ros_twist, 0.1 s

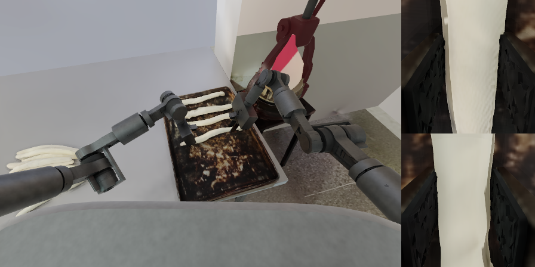R 626 -148 89, -6 30 -95, 99 17 -1, 25. L 558 64 75, 9 -20 -98, -92 -39 -1, 26. Base. Camera 63 -2 808, 59 2 -81, 1 -100 -1

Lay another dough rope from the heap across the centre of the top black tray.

right_twist: {linear: {x: 0.009, y: -0.005, z: -0.031}, angular: {x: -0.03, y: -0.04, z: -0.01}}
right_gripper: {position: 0.022}
left_twist: {linear: {x: -0.004, y: 0.001, z: -0.038}, angular: {x: -0.02, y: -0.04, z: -0.03}}
left_gripper: {position: 0.023}
cmd_vel: {linear: {x: 0.000, y: 0.000}, angular: {z: 0.00}}
